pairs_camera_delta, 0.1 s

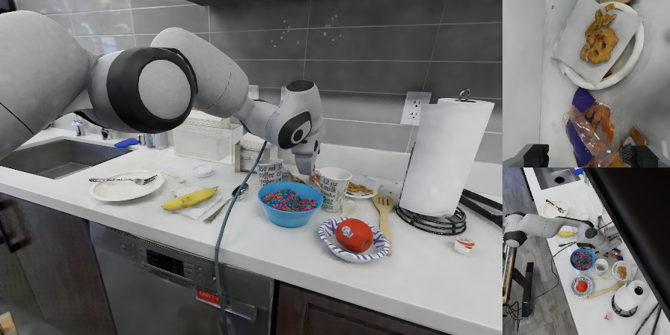R 208 -28 833, 31 63 72, -35 77 -53, 59. Camera 400, 1 -92 -38

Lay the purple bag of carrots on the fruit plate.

position x=+4 y=+1 z=+3 rotation rx=+0.7 ry=+0.9 rz=+0.3 grip=+1
